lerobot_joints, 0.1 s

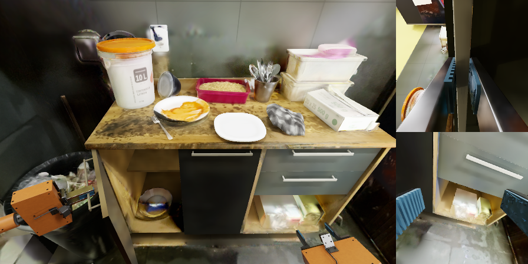R joints 68 -69 -83 -119 14 30 -9, 378 -397 -187, 92 0 -38, 12 -95 29, 88. L joints -72 -23 117 -112 -5 -35 55, 436 343 -50, 53 -85 -3, -1 2 -100, 11. Torso joints 33. Base. Camera 56 -1 456, 81 0 -58, 0 -100 0
{"right_j1.pos": 67.8, "right_j2.pos": -68.8, "right_j3.pos": -83.5, "right_j4.pos": -118.8, "right_j5.pos": 13.5, "right_j6.pos": 29.7, "right_j7.pos": -9.0, "right_grip.pos": 100, "left_j1.pos": -71.9, "left_j2.pos": -22.9, "left_j3.pos": 117.1, "left_j4.pos": -112.3, "left_j5.pos": -5.3, "left_j6.pos": -34.6, "left_j7.pos": 54.7, "left_grip.pos": 12, "t1.pos": 33.1, "forward.pos": 0.0, "left.pos": 0.0, "turn_left.pos": 0.0}

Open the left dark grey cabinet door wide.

{"right_j1.pos": 67.8, "right_j2.pos": -68.8, "right_j3.pos": -83.5, "right_j4.pos": -118.8, "right_j5.pos": 13.5, "right_j6.pos": 29.7, "right_j7.pos": -9.0, "right_grip.pos": 100, "left_j1.pos": -73.2, "left_j2.pos": -21.0, "left_j3.pos": 118.5, "left_j4.pos": -109.3, "left_j5.pos": -4.6, "left_j6.pos": -39.6, "left_j7.pos": 53.1, "left_grip.pos": 0, "t1.pos": 33.1, "forward.pos": 0.0, "left.pos": 0.0, "turn_left.pos": 0.0}
